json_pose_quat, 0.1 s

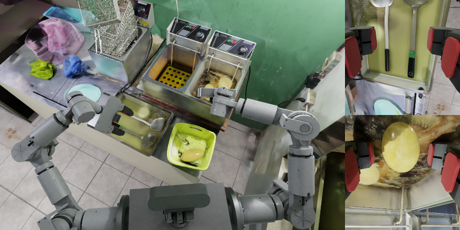R 660 -254 214, 55 -8 -83, 15 99 0, 106. L 515 270 190, 21 -20 -96, -82 50 -29, 106. Camera -14 12 1239, 47 -2 -88, -7 -100 -2
{"right": {"position": [0.660, -0.254, 0.214], "rotation": [0.287, 0.071, 0.955, -0.020], "gripper": 0.106}, "left": {"position": [0.515, 0.270, 0.190], "rotation": [0.047, -0.478, 0.866, -0.139], "gripper": 0.106}}

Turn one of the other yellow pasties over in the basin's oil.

{"right": {"position": [0.660, -0.253, 0.212], "rotation": [0.287, 0.070, 0.955, -0.021], "gripper": 0.067}}
